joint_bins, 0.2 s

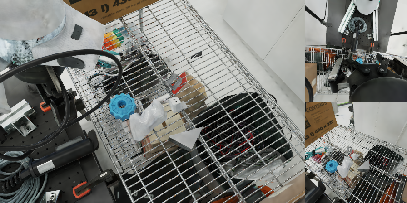R joints 2 -21 -4 -151 2 117 -13, 337 5 299, -24 6 -97, -20 97 11, 89. Camera 425 -248 703, 18 37 -91, 90 -44 0

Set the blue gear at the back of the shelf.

140 147 123 133 135 150 92 255
